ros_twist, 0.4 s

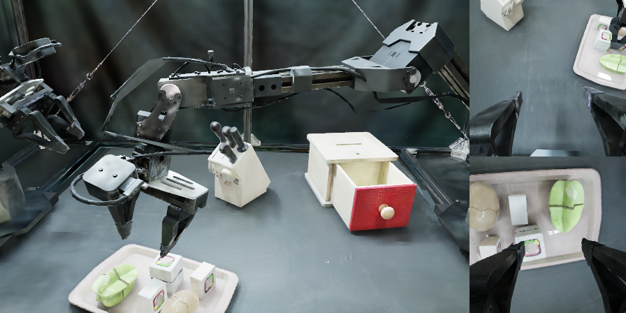R -133 125 84, -15 21 -96, 37 92 14, 59. L 16 291 182, 6 -76 -65, -100 -9 1, 69. Camera -583 -35 416, 92 6 -40, 7 -100 0

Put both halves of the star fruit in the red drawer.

right_twist: {linear: {x: -0.014, y: 0.023, z: -0.018}, angular: {x: -0.01, y: 0.00, z: 0.00}}
right_gripper: {position: 0.060}
left_twist: {linear: {x: 0.000, y: 0.000, z: 0.000}, angular: {x: 0.00, y: 0.00, z: 0.00}}
left_gripper: {position: 0.069}
